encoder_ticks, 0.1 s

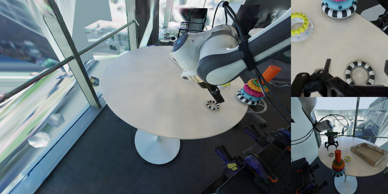R joints 9 27 10 -116 -34 103 -22, 463 22 65, -32 -62 -71, -88 47 -1, 88. Camera 282 521 461, 61 -33 -72, -48 -88 1
2147,2352,2159,733,1659,3223,1800,88

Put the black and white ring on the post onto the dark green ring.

2153,2381,2163,760,1679,3206,1810,88
